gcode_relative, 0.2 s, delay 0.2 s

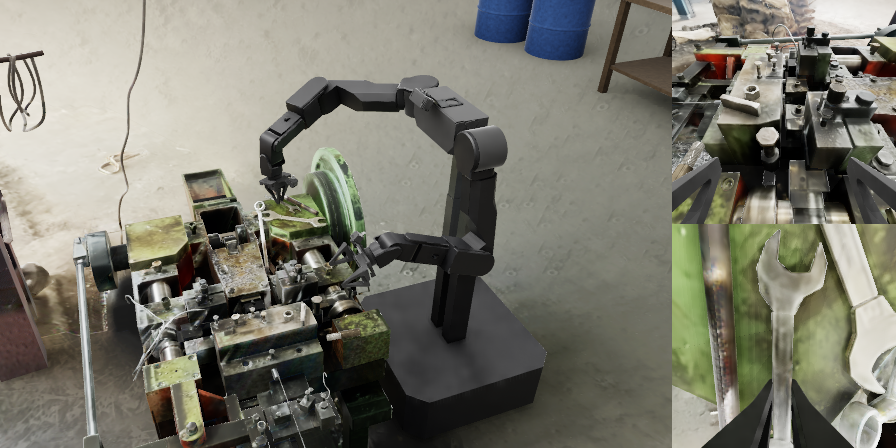R 496 -275 22, -8 15 -99, 86 51 1, 13. L 445 249 75, 94 3 -34, 4 -100 2, 100. Camera 871 1506 1155, -26 -78 -56, -95 32 0

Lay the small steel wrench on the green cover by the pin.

T1 G91 G1 X-0.4 Y0.0 Z0.0 A0.0 B0.0 C0.0 S0.0
